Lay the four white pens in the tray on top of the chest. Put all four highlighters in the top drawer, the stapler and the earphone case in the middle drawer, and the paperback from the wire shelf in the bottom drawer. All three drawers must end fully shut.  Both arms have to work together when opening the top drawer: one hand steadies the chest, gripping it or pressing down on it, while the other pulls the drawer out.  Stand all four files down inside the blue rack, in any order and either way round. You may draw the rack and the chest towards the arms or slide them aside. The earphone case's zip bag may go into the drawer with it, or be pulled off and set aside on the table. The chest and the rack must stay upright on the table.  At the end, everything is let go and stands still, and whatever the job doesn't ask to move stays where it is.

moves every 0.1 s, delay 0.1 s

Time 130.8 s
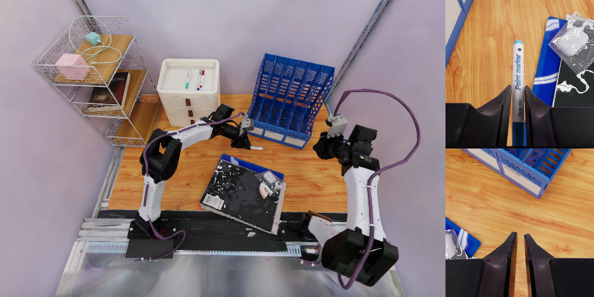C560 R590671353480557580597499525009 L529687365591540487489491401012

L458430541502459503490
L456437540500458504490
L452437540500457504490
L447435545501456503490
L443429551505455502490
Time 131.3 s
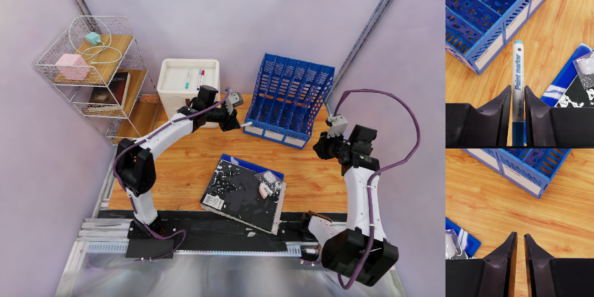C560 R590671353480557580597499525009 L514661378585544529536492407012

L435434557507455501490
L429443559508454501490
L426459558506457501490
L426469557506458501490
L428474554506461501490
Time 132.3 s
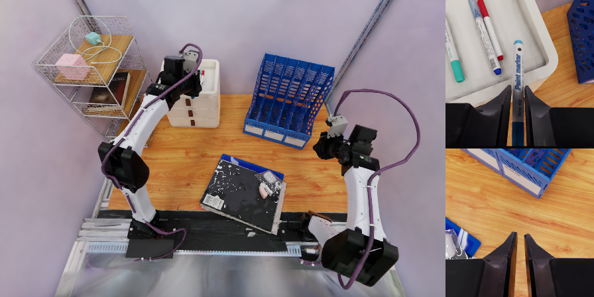C560 R590671353480557580597499525009 L472644412535544583593498462012

L432497563504468503490
L442501565505478502490
L456505556506486502490
L466508544507490501490
L478512523504493502490
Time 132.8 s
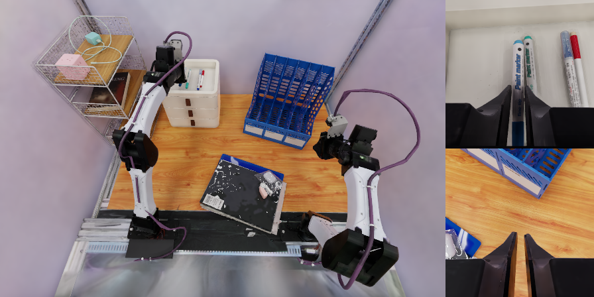C560 R590671353480557580597499525009 L450651436510545589599499490012

L487506513505495502490
L491498509506495502490
L493497507506496502490
L493496503504496502490
L492496502503496502490
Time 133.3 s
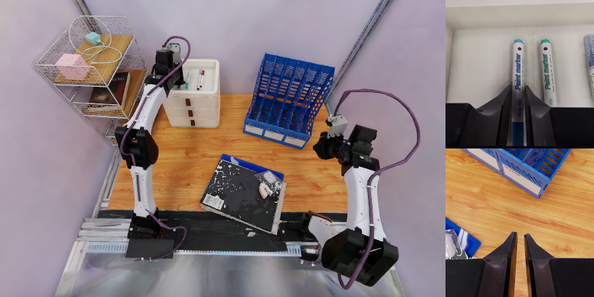C560 R590671353480557580597499525009 L449653439509542590600499491012

L492496502502496502490
L492496501502496502490
L493496501502496502490
L494497501502496502490
L494496501501497502490
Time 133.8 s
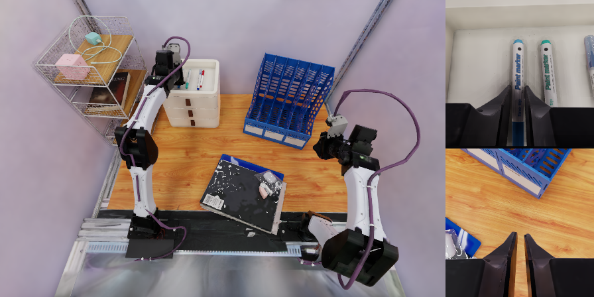C560 R590671353480557580597499525009 L449653439508541591600499492012

L495497501501497502490
L496497500
L499497500
L500497500
L501497500
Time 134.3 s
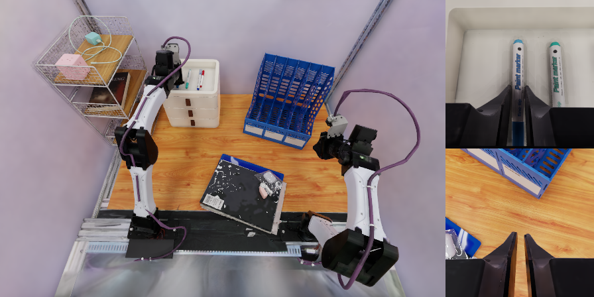C560 R590671353480557580597499525009 L447653439504541591600501495012

L501497500
L502497500
L502497500
L502497500
L501497500
L501497500
L501497500
L500497500500501499516
L500497500500501499516
L501497500501501499514
L503498501
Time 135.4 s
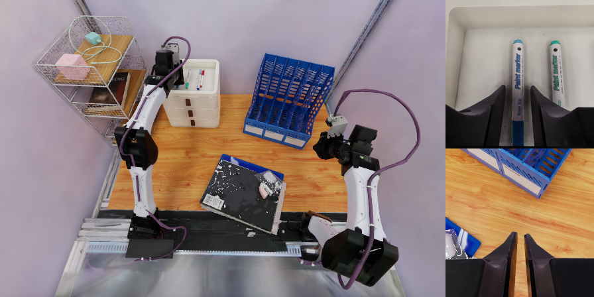C560 R590671353480557580597499525009 L447653439504541591600501495026

L502499501
hold
hold
L501482503508500499500
L501465504515500499500
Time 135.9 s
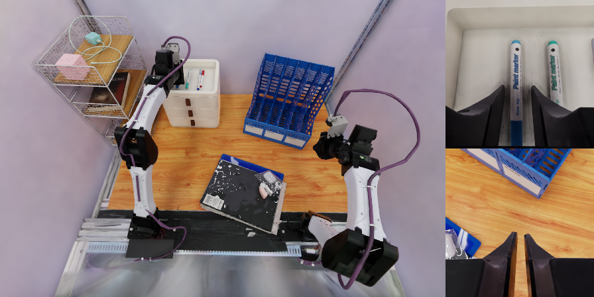C560 R590671353480557580597499525009 L447653439505541591600501494026

L500456490518499498500
L498447474520499498500
L500451453517498499500
L504456442515498499500
L512467433513498499500
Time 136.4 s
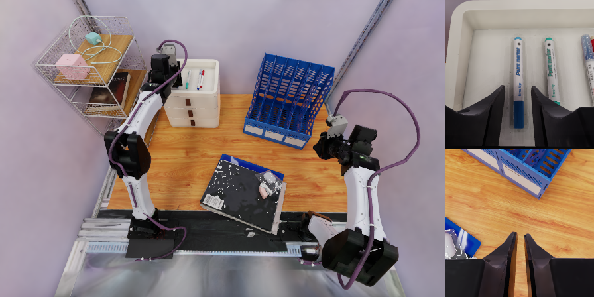C560 R590671353480557580597499525009 L447646430506531595600500494026

L516480430511498499500
L516503439511497498516
L514520450511497497516
L510543473510496496512
L508559490509496496500
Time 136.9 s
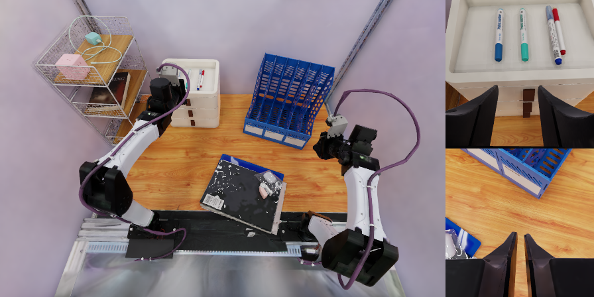C560 R590671353480557580597499525009 L455647402508519598600501491042

L507568502508496496500
L507574505507496496500
L507583503501497499500
L506589498496497500500
L503558498497497500500
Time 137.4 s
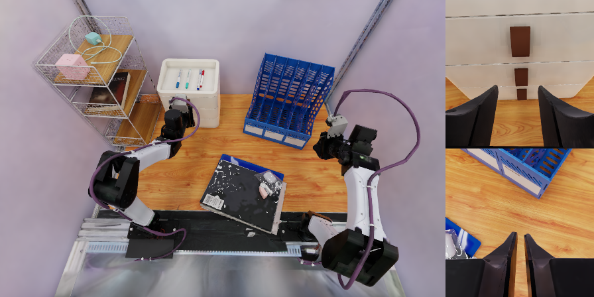C560 R590671353480557580597499525009 L457676400507520598600502492042

L501528499501497499500
L500503501504497498500
L500497502504497497500
L499504499501497498500
L499508498
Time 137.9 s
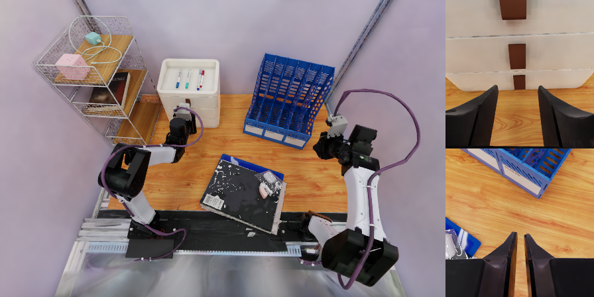C560 R590671353480557580597499525009 L458684400507519598600502493042

L499509498
L499510498
L499509499
L500506499
L500503499
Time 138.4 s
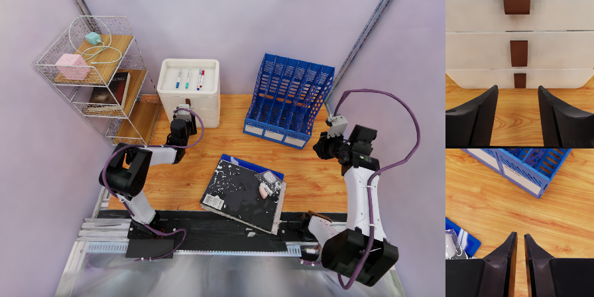C560 R590671353480557580597499525009 L457686400505520598600501495042

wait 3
L501502510
L503504520499501501500
L503504527
L503497532
L502491529
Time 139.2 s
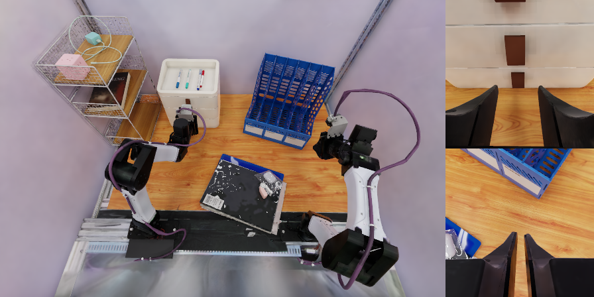C560 R590671353480557580597499525009 L459690403504522597600502495042

L499490526
L498492519
L498494513
L498495508500501501460
L498494507501501501460
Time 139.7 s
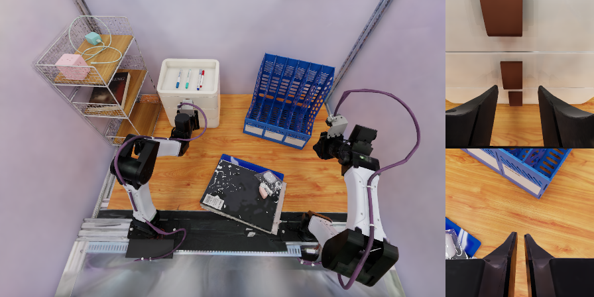C560 R590671353480557580597499525009 L459689409504521598600501496029

L498494508501501501472
L501494507501502500482
L501494507501502500482
L501494506501502500482
L501494505
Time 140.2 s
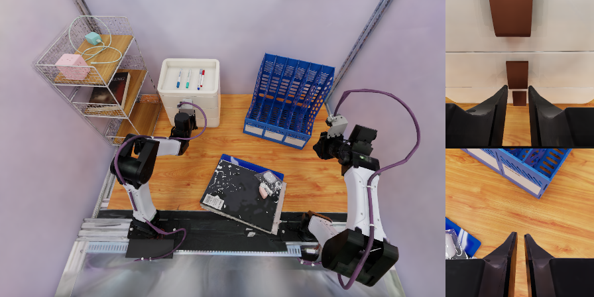C560 R590671353480557580597499525009 L458689410504522598600502496020

L501494503
L501494502
L501494501
L501494501
L501494501
L501495501
L501495501
L501495501
L501495501
L501495501
L501495501
L501495501
L500493488
L499492475503500499490
L498493458503499499490
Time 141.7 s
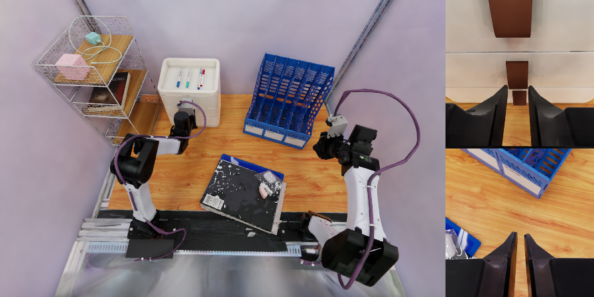C560 R590671353480557580597499525009 L458689410505522597600502495020

L495493443
L495494436
L495494434501497500490
L495494440501497499490
L496495446501497499490
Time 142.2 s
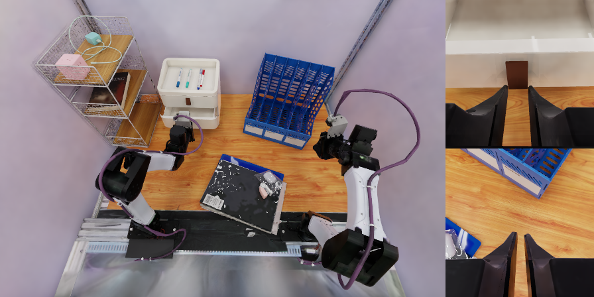C560 R590671353480557580597499525009 L457689391506522597600503493020

L497494454502497499490
L498493458502498499490
L498493471502498499490
L498493482502498499490
L499493491503498499490
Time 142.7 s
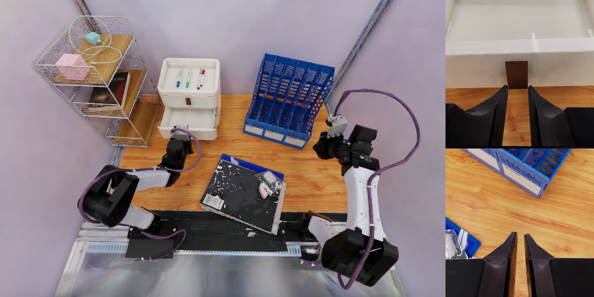C560 R590671353480557580597499525009 L456689376506523597600503493020

L499494493503497499490
L499494493503497499490
L499494493503498499490
L498494494503498499490
L497494497503498499490
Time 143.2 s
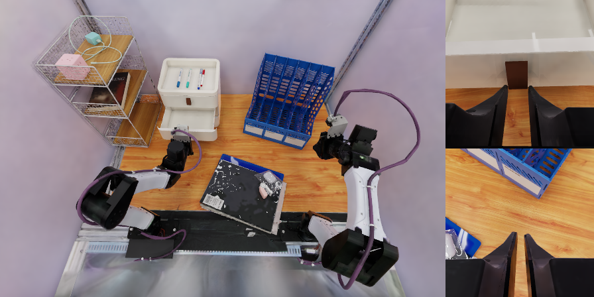C560 R590671353480557580597499525009 L457689374506523597600503493020

L498494500503498499490
L498494502502498499490
L498493503502498498490
L498494503502499499490
L498494503502499499490
L498494503502499499490
L499494502
L499494502
L499494502
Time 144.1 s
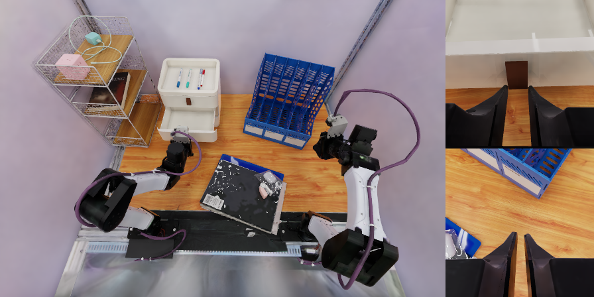C560 R590671353480557580597499525009 L457689374506523597600503493020

L499495502
L499497502
L499498502
L499499502
hold
hold
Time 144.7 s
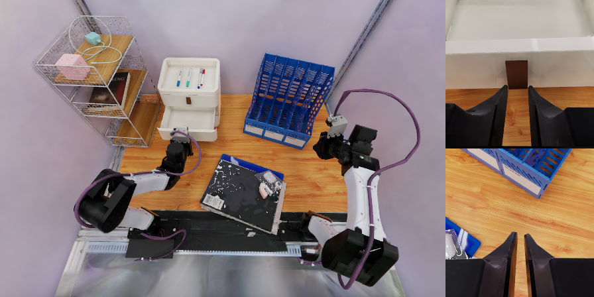C560 R590671353480557580597499525009 L457688374506521598600503493020

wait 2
L500500501500500500524
L500500501500500500524
L500500501500500500522
L499519495493500503500
L498536491487501506500
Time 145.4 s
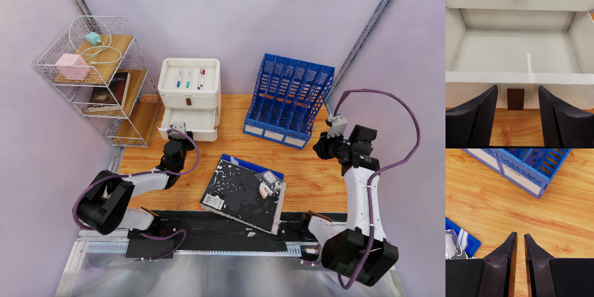C560 R590671353480557580597499525009 L458678377505508600600497495043

L498539491486501507500
L498539491486501507500
L498538478483502509500
L498534466482503510500
L518522460483516511536
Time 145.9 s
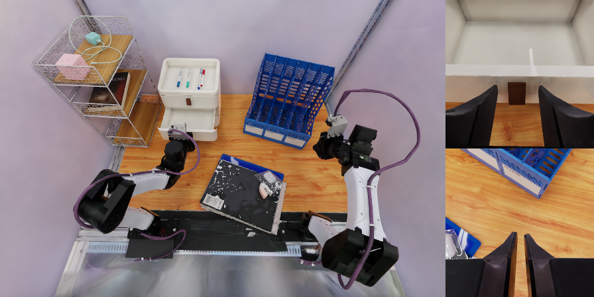C560 R590671353480557580597499525009 L457684374505517598600501494043

L539507460485528511536
L559500465486540511526
L571499468485547513500
L580495470487551512500
L583494467488553511500
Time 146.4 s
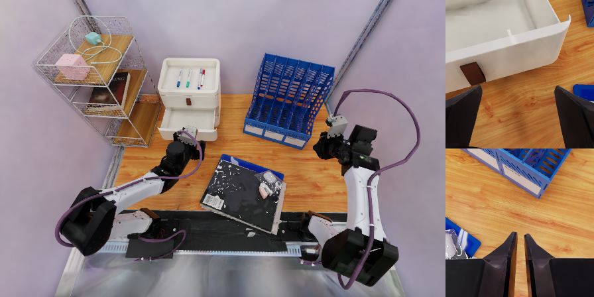C560 R590671353480557580597499525009 L472680365535527590592506462078

L583504463487554511500
L581514460486555512500
L577522456486555513500
L575525453486555512500
L572526450486555512500
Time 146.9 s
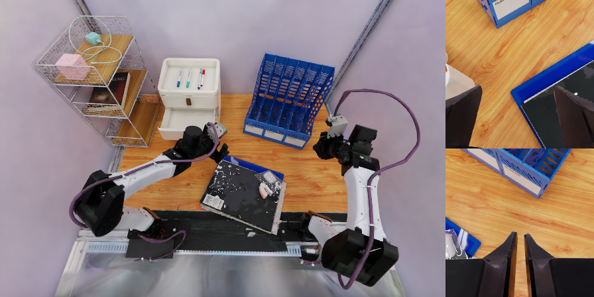C560 R590671353480557580597499525009 L505679357577542547549507413078

L569525449485555511500
L563523450485552511500
L556520450485550510500
L546517451486545509500
L538515452485541509500
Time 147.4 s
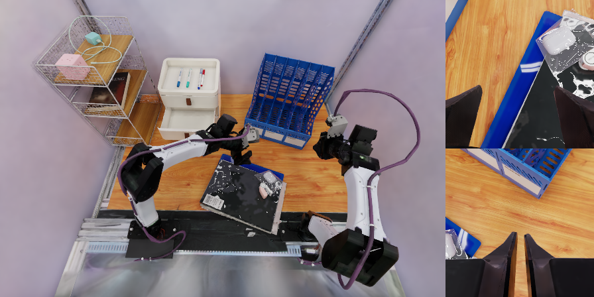C560 R590671353480557580597499525009 L533686349584554495494499400078

L528513455486537509500
L521512457486534509500
L511514458485531509500
L504515459485529509500
L505517466487525506500
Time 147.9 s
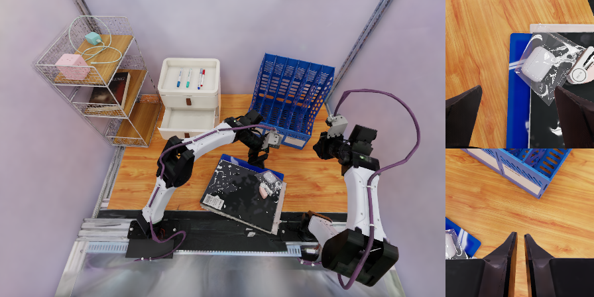C560 R590671353480557580597499525009 L547690345574558466463494407078

L507518473489522503500
L501512474490516502500
L494505474490512503500
L488498472489508504500
L492490475490506502500
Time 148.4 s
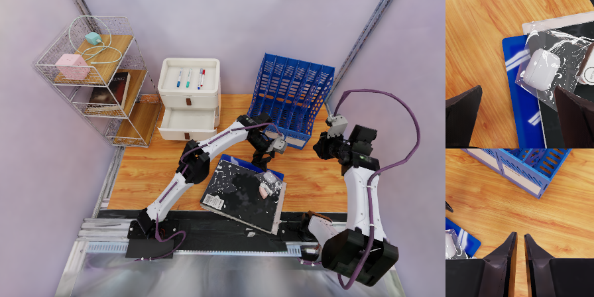C560 R590671353480557580597499525009 L551697344565559453447492416078

L493492476490505501500
L493494477490505502500
L494495479491504502500
L495496483493503502500
L495499489494501502500
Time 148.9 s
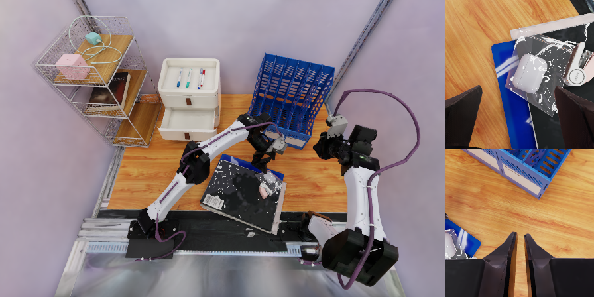C560 R590671353480557580597499525009 L550695340564556447443488419078

L496501495496500502500
L496502499
L497502501
L498502502
L499502502
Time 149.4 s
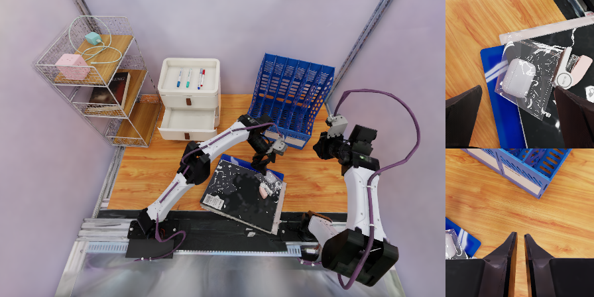C560 R590671353480557580597499525009 L550695338562555444442484420078

L499502502
L499502502
L499502502
L500501502
hold
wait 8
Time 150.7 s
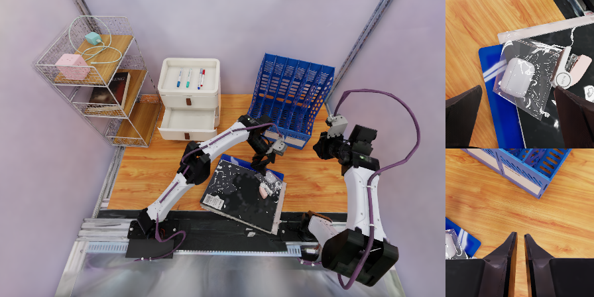C560 R590671353480557580597499525009 L549695338562555444443483420078

hold
hold
L499503500
L499503500
L509512499500501495494
L519520497500502489494
